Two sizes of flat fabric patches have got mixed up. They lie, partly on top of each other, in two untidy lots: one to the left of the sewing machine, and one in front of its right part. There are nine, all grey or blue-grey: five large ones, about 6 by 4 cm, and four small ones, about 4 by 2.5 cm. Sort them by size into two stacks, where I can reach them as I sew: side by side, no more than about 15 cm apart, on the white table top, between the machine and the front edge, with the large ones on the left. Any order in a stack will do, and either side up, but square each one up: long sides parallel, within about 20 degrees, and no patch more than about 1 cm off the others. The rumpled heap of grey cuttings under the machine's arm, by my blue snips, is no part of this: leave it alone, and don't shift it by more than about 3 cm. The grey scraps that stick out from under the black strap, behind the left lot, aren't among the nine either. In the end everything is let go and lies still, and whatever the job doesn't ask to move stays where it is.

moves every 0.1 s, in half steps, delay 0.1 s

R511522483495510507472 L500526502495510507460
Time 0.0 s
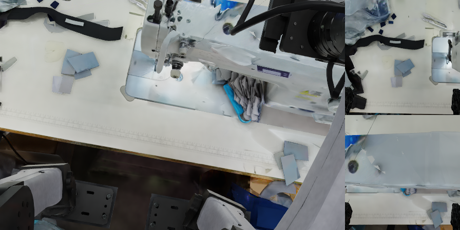C573 R558601309509588547598499482094 L467600326508588547599499485094

R524546466490522512472 L500552502490520512460
R522544467491522514485 L500554502490522512477
R523540464495526513500 L501556506493526516500
R523540464497528515500 L502558510495532517500
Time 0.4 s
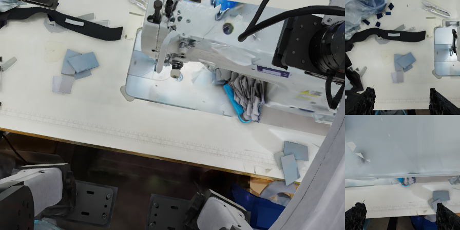C573 R562609304509592538596502474067 L466607325508591541598500480053

R523542464497528515500 L502558510494530518500
R526544468497530515500 L502558510494534518500
R528548470499532515500 L502560512494536518500
R526544470499530513500 L502562510493534516500
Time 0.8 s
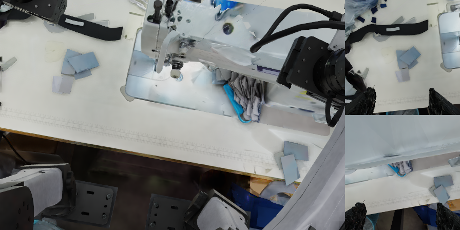C573 R566617297507595531591506459067 L466616325507593535594506467052

R526546466499532513500 L504566509491536516500
R528546466498534511500 L504566511491536514500
R525546464498532511500 L504564511491534514500
R528548466496532509500 L504568509488536513500
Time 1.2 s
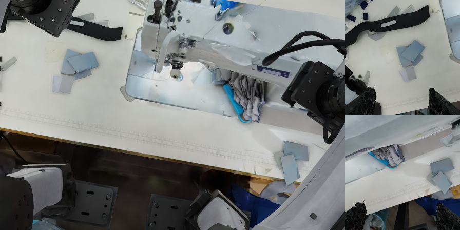C573 R571627290506597524582509444067 L466626326505596529588509453052

R530552467496534509500 L504568507488538513500
R530552469495532507500 L504566507488536513500
R533560471493534508500 L505568505488536513500
R537566472491534508500 L505568505488538511500
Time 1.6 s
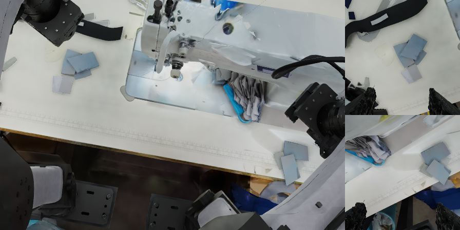C573 R575636284504598520572511432067 L466636327504598522579510440052

R537572474489534508500 L505568503488536511500
R539576471488536509500 L503570504486538509500
R539576469485536507500 L504572501486538509500
R538572467485536505500 L504570501486538509500
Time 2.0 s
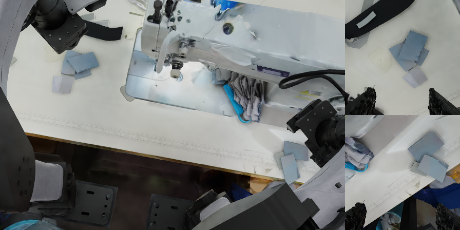C573 R579647280501599514560511421067 L466647327503599515569509428052

R539568469484534503500 L505568497485536507500
R535560472486532501500 L505560497487534507500
R532552475488528501500 L503552495489530504500
R524544477488526501500 L505546493489526504500
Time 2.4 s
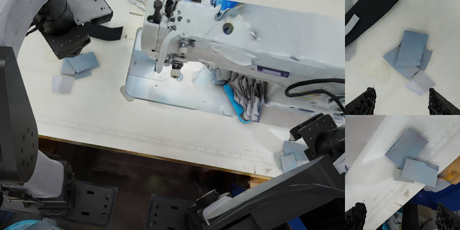C573 R584658276500600508547507412067 L467656328502600509557506418052

R520536479490522500500 L505538493489522504500
R513532483490518502500 L504536489489520504500
R509528484490516502500 L503532487488518502500
R503526485490516502500 L503530485488516502500
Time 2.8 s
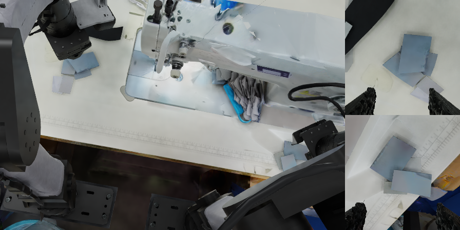C573 R588663275501600505540505408067 L467660330501600507550506414052

R501526485490516502500 L503530485488516502500
R501524485490514502500 L505530483488514502500
R501526485491514504500 L504530481488514502500
R499520486491512504500 L504526481488512502500
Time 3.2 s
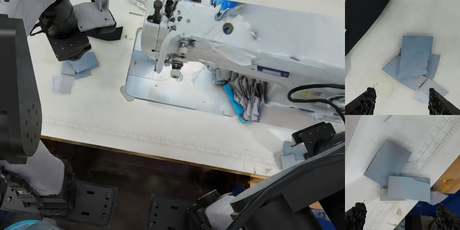C573 R588666274501600503535503406067 L466663330501600506546505411052

R497514486493510504500 L504520481490510502500
R495510487493508504500 L505516483490508500500
R495508487493506504500 L504514481490508500500
R493508487493506504500 L504512481490508500500
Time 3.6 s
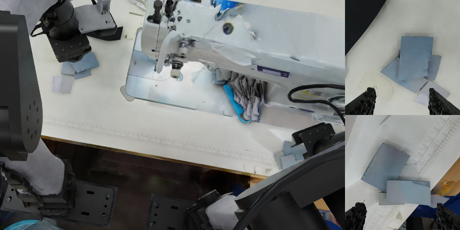C573 R589667274501600503533503406067 L466665330500600505544504410052

R493508487493504504500 L504512481490506500500
R493506487495504503500 L504510481490504500500
R494504491 L503508483492504500500
R494502493 L501504485494502501500
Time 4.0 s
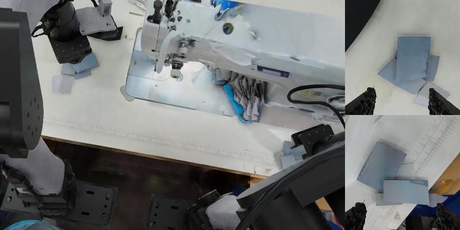C573 R589668273500600501532501405067 L467666329500600503542503409052

R495500495 L501502487
R495500497 L500500490
R498500498 L499498494
R496500499 L499498496
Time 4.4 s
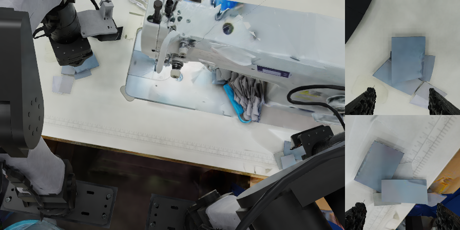C573 R589668273500600500531500405067 L467666328500600502541501409052

hold
hold
hold
hold
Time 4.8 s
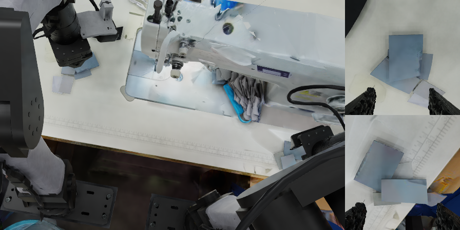C573 R588668273500600500531500405067 L467666327500600501541501409052

hold
hold
hold
hold
R500498498500482500481
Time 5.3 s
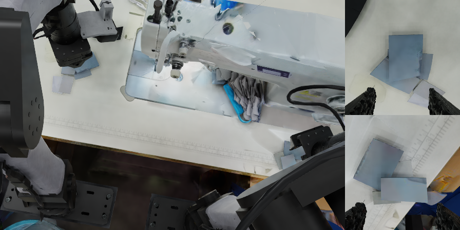C573 R588668273500600500531500405067 L467666327500600501541501409052

R499498494502466500481
R498496492502454500490 L502518498
R498496490504450497500 L503532495
R499492494505454497500 L505542493
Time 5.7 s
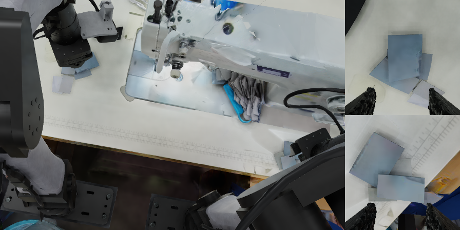C573 R588669271498600499542500409049 L467667327500600500541500409052

R501490496507450494500 L503542505
R506486499509446492500 L501538516506500499500
R505486503509454492500 L500528518508500498500
R505486505509452492500 L499518516508500498500
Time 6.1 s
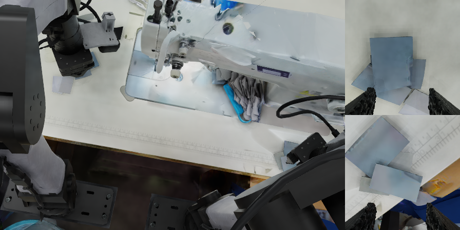C573 R587669269498600499559501420049 L468672324500600498540498409052

R505486505509446492500 L499512515506500499500
R507486505509440492500 L499510515506500499500
R507486505509436492500 L501508512
R508488507509434492500 L500508510
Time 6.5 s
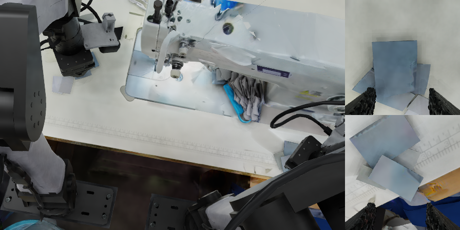C573 R586669268498600499576501435049 L468674325500600499540499409052

R508488507509434492500 L499506506
R508488509509434492500 L498504502
R508488509507434492500
R506488509507434492500 L502502498
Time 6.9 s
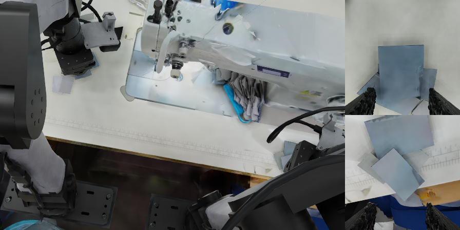C573 R586669267498600499591501459049 L468674327500600501540501409052

R506488509507432492500 L502504500
R508488511505432493500 L502506500
R509488512505432495500 L500508500
R512490516503434495500 L500510498
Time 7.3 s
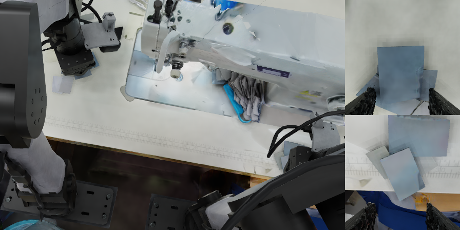C573 R586669267498600499599502487049 L468675327500600501540501409052

R514492518502434498500 L502512500
R514492518502450498500 L502508500
R514490518501464496500 L502506500
R512488516503478495500 L500504500
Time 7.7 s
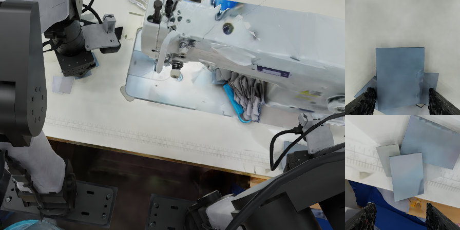C573 R587670268497600498599503511049 L468676327500600501540501409052

R513488514503484495500 L500504500
R513486514503488495500 L500504498
R513486514503490495500 L502504500
R511490512503492495500 L502504500
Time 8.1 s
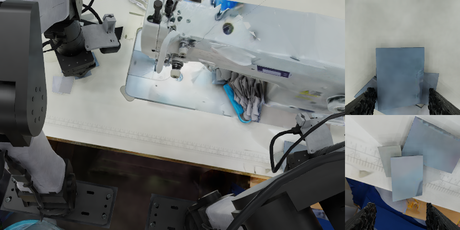C573 R587669268498600499599502516049 L468676327500600501540501409052

R506494507 L502504498
R501498504 L500504498
L500504498
L502504498
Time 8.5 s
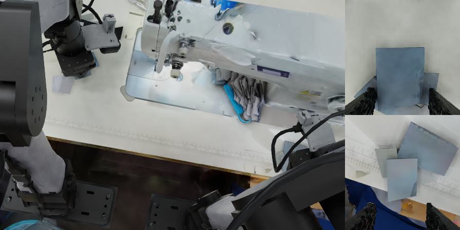C573 R588668269499600499598501520049 L468676327500600501540501409052

L502504498
L502504498
L502504498
R500520502 L502504498498500500495
R499542504502498500500 L500504498498500500495
R499552504 L502504498498500498495
R496558501 L501504496498500498495
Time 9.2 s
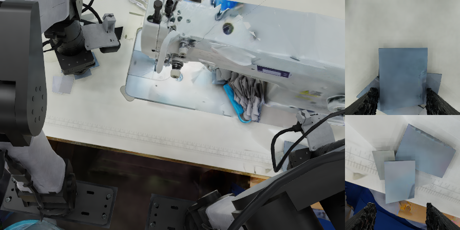C573 R588670270500600499598500520049 L467676327499600502540502409047

R500542500 L503504493498500498495
R502528502 L504504491496500499495
R500520502 L504504489496500499495
R496520499 L504504489495500497495
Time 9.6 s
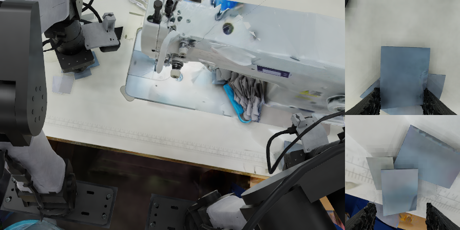C573 R589674270500600499598500520049 L467676328499600503540503409040

R493520497 L501504487495498497495
R491520496 L501504487493500497495
R493514497 L503504487493500497495
R498508500 L503504487493500497508
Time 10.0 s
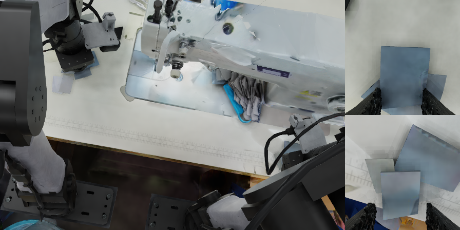C573 R588676269500600499598500520049 L467676328499600503540504409039

R500504502 L503502487493500497500
R498506500 L503502487
R498508500 L503488487495500497500
R498508500 L503474487495500497500
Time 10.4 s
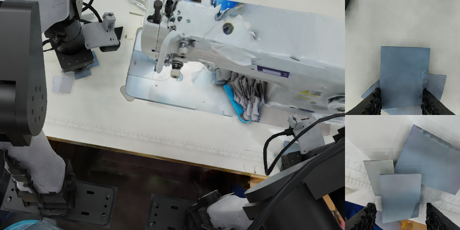C573 R588677269500600499598500521049 L467676328499600503540504409039

R498508500 L503462487493500497500
R498506500 L503454487493500497500
R498504500 L504448489
L504444499
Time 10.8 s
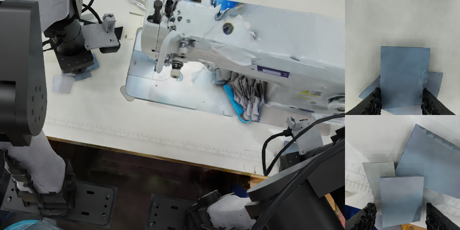C573 R588678269500600499598500521049 L467675326499600500540500409039

R498504500 L503442505
R498504500 L502440510506500499500
R498504500 L502438510508500498500
R498506500 L502436512510500498500
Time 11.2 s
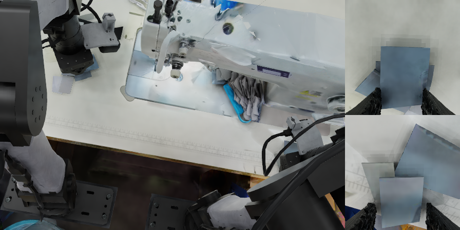C573 R588678269500600499598500521049 L468674325499600496540497409039

R498506500 L502438512510500498500
R498504500 L502444512510500500500
R498504500 L502448512510500500500
R498504500 L501452512510500500500
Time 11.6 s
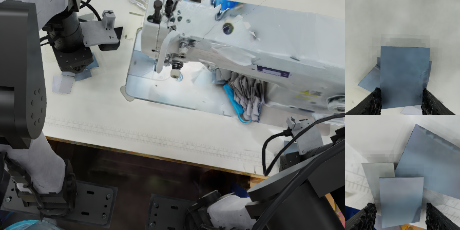C573 R588678269500600499598500521049 L468672325500600496540497409039

R498504500 L501452512510498500500
R498504500 L501452512510498500500
R498504500 L501458512510498500500
R498504500 L499474506506500499500
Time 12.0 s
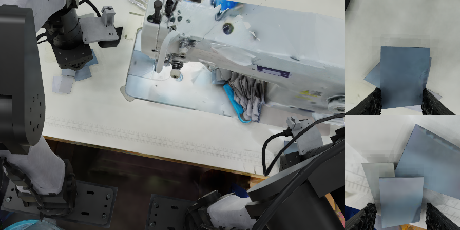C573 R588678269500600499598500521049 L468668326500600499540499409039

R498504500 L500492500
R498504500
R498504500
R498504500
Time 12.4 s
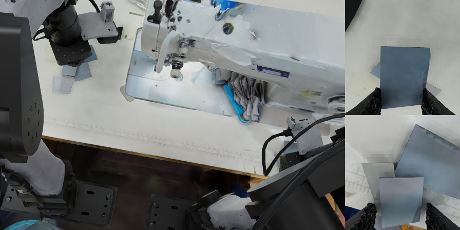C573 R588678269500600499598500521049 L468665326500600500540501409039

R498504500
R498504500
R498504500500500502495 L507500474501492504500
R498504500500500502495 L515500444502482508500
R496504499498500502495 L515500437502480508500
R494504499498500502495 L513500426504476511500
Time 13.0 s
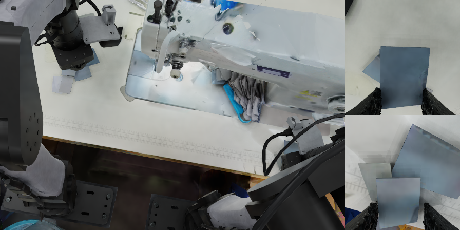C573 R589678270501600500598499521044 L470665322500600501543501410039

R493504497499500504495 L506504423505472515500
R491504498499502504495 L503508418503470516500
R491504496497500505495 L510506420507470515500
R489504496497500505495 L516508419507466515500
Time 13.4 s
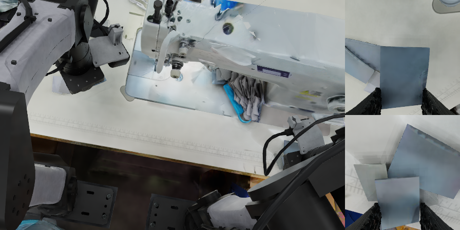C573 R589678270502600500598498521038 L474664311497600504552504415039

R489504494497502507495 L515512425505470513500
R487504495497502507495 L518512429508466511500
R487504495497500507495 L520512430510464510500
R487504495497500507495 L527514433516462507500
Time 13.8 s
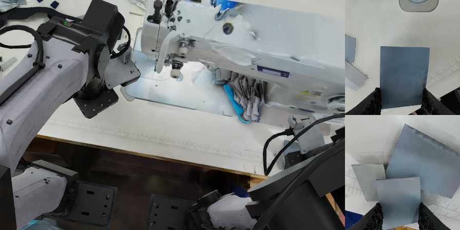C573 R590678270502600500598497521035 L480663301495600508560509421039

R487504495497502507508 L528512441521458502500
R487504495497500507500 L528514457524454497500
R487504495497500507500 L530512469527452492500
R487504495497500507500 L535512482527450490500
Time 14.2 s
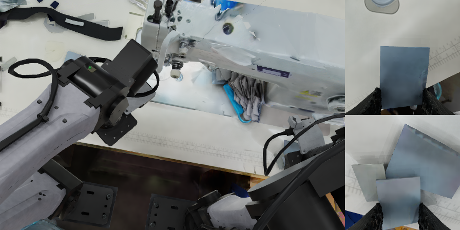C573 R590678270502600500598497521035 L488663291496599516569514429039

R487504495497500507500 L541512489529452490500
R487504495497500507500 L552512495528452488500
R487504495497500507500 L563512499528452486500
R487492495497500507500 L572514503521452485500
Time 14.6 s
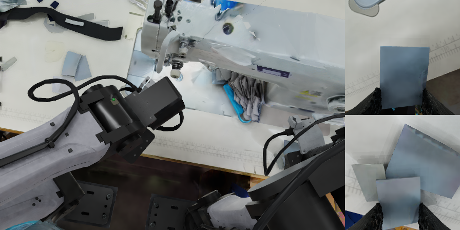C573 R590678270502600500598497521035 L497664285499597523579515441039

R487482495497502507500 L581512507518452486500
R487474495497502507500 L585504517519456482500
R487452495497502507500 L596500519512458479500
R489430496 L597502516504460479500
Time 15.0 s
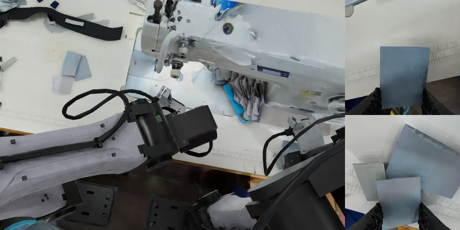C573 R589678270501600500598499521035 L508666282497597525588514455039

R498418500 L591504514498466482500
R500432502 L595510503488468484500
R496452499 L593516495481470488500
R493470497 L578518492480474490500
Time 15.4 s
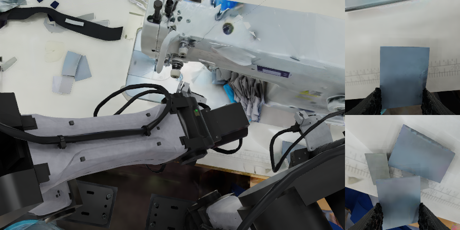C573 R589671270499600499598501521035 L521666283500598521595507470039

R498472498 L565524490478476494500
R502472502 L553526489481478498500
R504472501 L549528492482478500500
R505474503 L537528492484480503500
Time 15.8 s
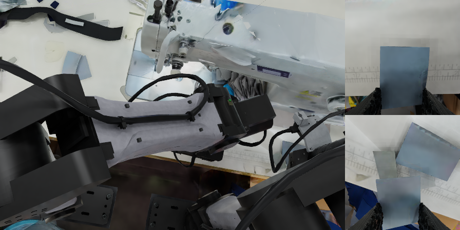C573 R587670269498600498598503521035 L532668282501600509598501479039

R504482501 L522522495488484502500
R500492500 L510524498493488504500
L500528498495492505500
L500532500497492507500
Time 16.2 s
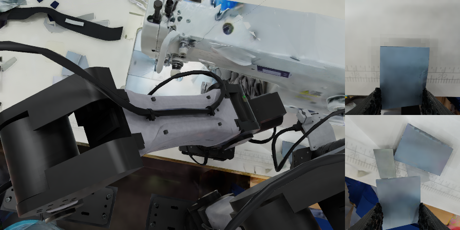C573 R588667270499600499598501521035 L536670281501600503599499485039

L501534504499492504500
L503534505499492504500
L506534507500494502500
L506530507500494502500
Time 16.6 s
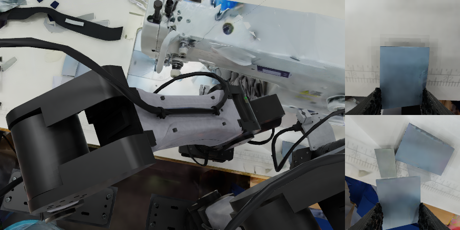C573 R588667269499600499598501521035 L536673280499600500599501487039

L504524509
L504520509
L502520510
L502520510
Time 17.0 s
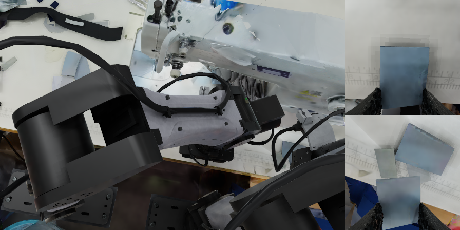C573 R588667269499600499598501520035 L536674280499600499599501487039

L502518510
L500516508
L499510506
L497506505
